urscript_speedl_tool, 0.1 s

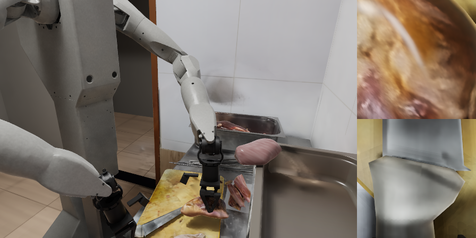R -165 598 542, 24 97 7, 57 -8 -82, 49. L 110 544 622, 0 97 -26, 19 25 95, 70. Base. Head 7 63. Camera 640, 0 34 94, 100 0 0

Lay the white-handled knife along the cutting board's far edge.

speedl(in_tool([0.012, 0.017, -0.008, -0.03, 0.02, 0.00]), a=5) # right
rq_move(236) # right
speedl(in_tool([0.000, 0.000, 0.000, 0.00, 0.00, 0.00]), a=5) # left
rq_move(171) # left
set_base([0.000, 0.000, 0.00])
set_head([0.00, 0.00])
